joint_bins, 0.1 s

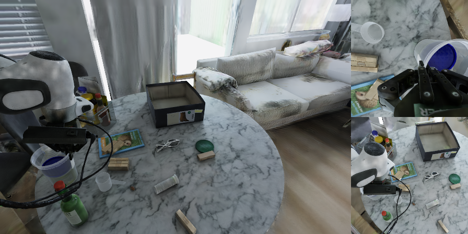R joints 6 -11 -6 -161 11 144 -55, 341 21 114, -12 12 -98, -70 69 17, 4. Camera 200 -513 570, 68 46 -57, 56 -83 1

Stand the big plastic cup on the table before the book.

128 128 128 128 128 128 128 2
